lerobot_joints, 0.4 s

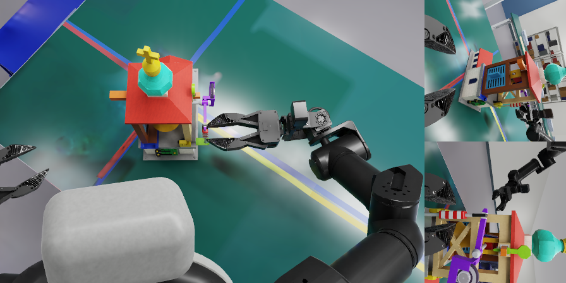R joints -55 -48 100 -68 -74 -47 69, 384 -88 173, -12 99 -3, 99 12 3, 29. L joints 93 66 43 -112 36 -41 -20, 289 303 191, 62 -72 -31, -79 -57 -23, 54. Camera 78 -111 1114, 29 2 -96, 6 -100 0
{"right_j1.pos": -55.3, "right_j2.pos": -48.0, "right_j3.pos": 99.6, "right_j4.pos": -68.1, "right_j5.pos": -74.2, "right_j6.pos": -47.0, "right_j7.pos": 68.6, "right_grip.pos": 32, "left_j1.pos": 93.3, "left_j2.pos": 66.2, "left_j3.pos": 43.0, "left_j4.pos": -112.5, "left_j5.pos": 35.7, "left_j6.pos": -40.7, "left_j7.pos": -20.3, "left_grip.pos": 59}

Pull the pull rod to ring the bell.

{"right_j1.pos": -53.1, "right_j2.pos": -49.1, "right_j3.pos": 96.6, "right_j4.pos": -60.3, "right_j5.pos": -81.2, "right_j6.pos": -48.2, "right_j7.pos": 80.4, "right_grip.pos": 65, "left_j1.pos": 93.3, "left_j2.pos": 66.2, "left_j3.pos": 43.0, "left_j4.pos": -112.5, "left_j5.pos": 35.7, "left_j6.pos": -40.7, "left_j7.pos": -20.3, "left_grip.pos": 59}
